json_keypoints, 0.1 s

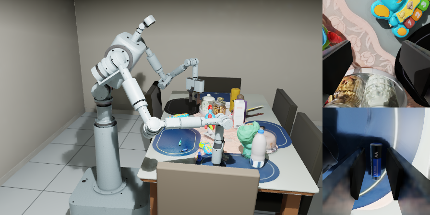R 688 -449 18, -1 1 -100, -21 -98 -1, 26. L 581 303 152, 1 0 -100, -76 65 0, 62. Base. Camera 515 -1769 853, -8 94 -34, 100 9 0
{"right": {"points": [688.6, -450.3, 138.1, 692.7, -426.7, 18.3, 683.1, -472.2, 18.0]}, "left": {"points": [580.5, 302.5, 272.0, 550.0, 329.2, 151.8, 612.6, 275.9, 152.2]}, "base": [0.0, 0.0, 0.000]}

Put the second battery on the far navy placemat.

{"right": {"points": [687.5, -447.5, 155.2, 690.7, -424.7, 35.2, 682.1, -469.7, 35.1]}, "left": {"points": [580.5, 302.6, 272.1, 550.1, 329.2, 151.9, 612.6, 276.0, 152.3]}}
